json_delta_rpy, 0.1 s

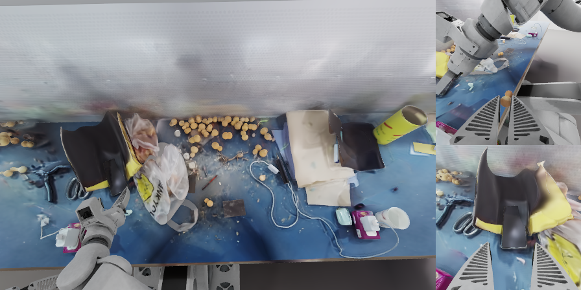R 328 210 57, 67 27 -69, 36 -93 -1, 89. L 78 235 120, 33 -75 -58, -92 -40 0, 21. Base. Camera 174 -167 786, 43 -2 -90, -4 -100 0

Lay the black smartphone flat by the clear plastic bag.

{"right": {"position": {"x": 0.2, "y": -0.8, "z": -3.3}, "rotation": {"roll": -0.3, "pitch": 0.3, "yaw": 0.0}, "grip": 0.69}, "left": {"grip": 0.17}}
